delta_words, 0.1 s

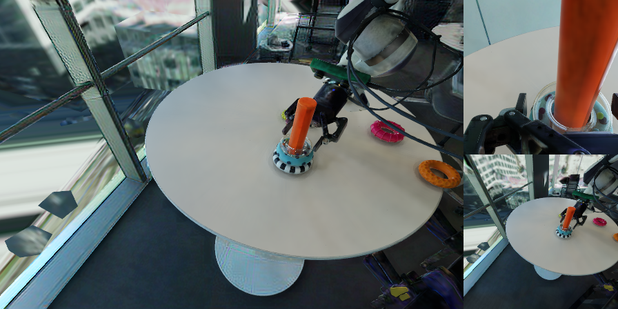R 167 386 427, -62 47 -62, -70 2 72, 88. Camera 465, 0 71 70, 100 0 0

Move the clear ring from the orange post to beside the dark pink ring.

R left 7 down 12 near 2 tipaway 2 tipright 1
